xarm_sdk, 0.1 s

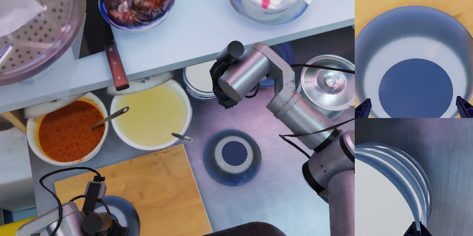R 550 -198 105, 33 0 -94, -94 -3 -33, 3. L 267 187 85, 18 -8 -98, -36 -93 1, 83. Camera 124 31 1084, 36 -10 -93, -26 -96 0
right.set_servo_cartesian([550.3, -198.1, 105.0, -160.5, -0.7, -88.5])
right.set_gripper_position(21)
left.set_servo_cartesian([267.4, 186.6, 85.1, 179.6, -11.6, -20.9])
left.set_gripper_position(680)

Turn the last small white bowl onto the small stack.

right.set_servo_cartesian([549.4, -197.1, 101.9, -160.7, -0.5, -88.5])
right.set_gripper_position(0)
left.set_servo_cartesian([268.6, 185.6, 81.5, 179.5, -11.6, -21.0])
left.set_gripper_position(687)
